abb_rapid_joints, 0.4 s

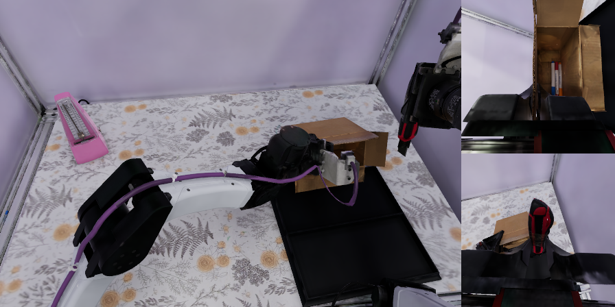R joints -15 61 72 -42 0 -1, 303 -385 313, 84 -21 -50, -24 -97 1, 35. L joints -61 130 96 20 -7 65, 373 -233 167, 59 -77 -25, -45 -5 -89, 3. Camera -105 -3 718, 63 -5 -77, -9 -100 -1
T_ROB_R: MoveAbsJ [-14.8,60.8,72.4,-42.0,-0.3,-1.0], vmax, fine, tool0;
T_ROB_R: g_MoveTo 34.5;
T_ROB_L: MoveAbsJ [-60.5,130.4,95.9,19.7,-7.3,64.9], vmax, fine, tool0;
T_ROB_L: g_MoveTo 2.7;

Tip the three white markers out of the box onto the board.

T_ROB_R: g_MoveTo 0.0;
T_ROB_L: MoveAbsJ [-62.3,134.7,88.3,37.2,-10.9,73.7], vmax, fine, tool0;
T_ROB_L: g_MoveTo 0.0;
